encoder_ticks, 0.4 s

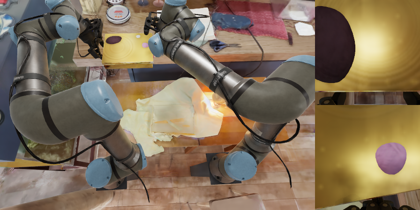R joints -53 -108 -80 -70 102 -41, 586 40 275, 5 31 -95, 98 -19 -1, 0. L joints -69 -104 -82 -89 74 112, 602 314 271, 0 -31 -95, -100 0 0, 81. Camera -23 42 940, 41 0 -91, -5 -100 -2
1444,815,1137,1256,3211,1578,0,1261,870,1112,1033,2893,3318,81

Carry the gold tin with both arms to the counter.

1458,653,1345,1217,3211,1605,0,1291,713,1301,980,2894,3364,80
